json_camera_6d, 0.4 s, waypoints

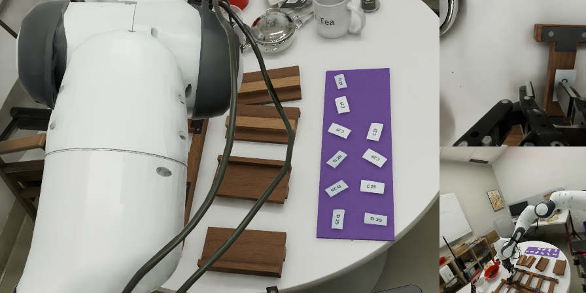R -89 -141 1157, 23 57 79, -13 82 -56, 34. Camera 853, -23 -57 -79
{"arm": {"position": [-0.089, -0.141, 1.157], "rotation": [0.964, -0.031, -0.265, -0.128, 0.819, -0.559], "gripper": 0.034}}

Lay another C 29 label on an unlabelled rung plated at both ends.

{"arm": {"position": [-0.062, -0.168, 1.095], "rotation": [0.959, 0.004, -0.285, -0.167, 0.819, -0.550], "gripper": 0.033}}
